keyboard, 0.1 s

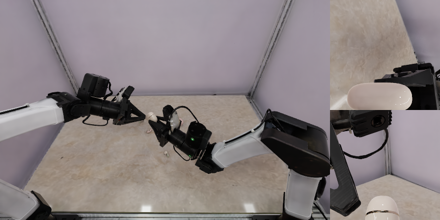R -50 446 440, -76 -13 63, 63 5 77, 23. L -95 421 437, 86 48 18, 51 -78 -36, 7. Camera 674, -1 67 75, 100 2 0

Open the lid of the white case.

R> x23 L> x1
